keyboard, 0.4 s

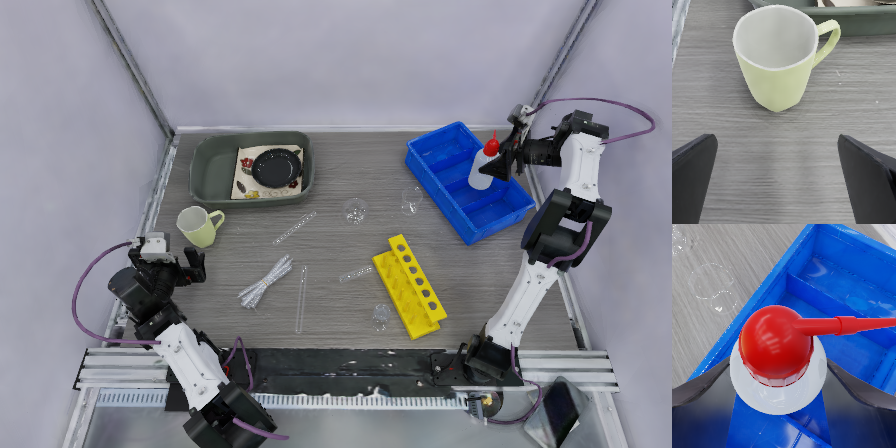R 363 760 633, -80 39 45, 51 4 86, 57. L -390 824 410, 0 26 96, 100 -1 0, 86. Camera 951, -2 86 51, 100 2 0

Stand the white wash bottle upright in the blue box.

R> f1 x41
